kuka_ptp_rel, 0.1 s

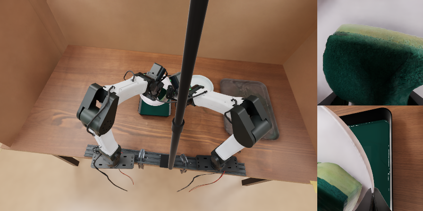R joints 37 90 55 -16 10 40, 340 -29 132, 60 23 -77, -3 -95 -31, 2. L joints -32 95 65 -31 -8 -90, 353 55 124, 46 -15 -87, 75 -46 47, 49. Camera -185 49 870, 52 -1 -86, 2 -100 2

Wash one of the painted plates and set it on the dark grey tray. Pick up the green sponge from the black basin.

R: PTP_REL {A1 0.04, A2 0.12, A3 0.19, A4 -0.20, A5 -0.31, A6 -0.05}
R: GRIP(0.0)
L: PTP_REL {A1 0.15, A2 -2.48, A3 -1.01, A4 -1.12, A5 -0.41, A6 2.02}
L: GRIP(44.2)
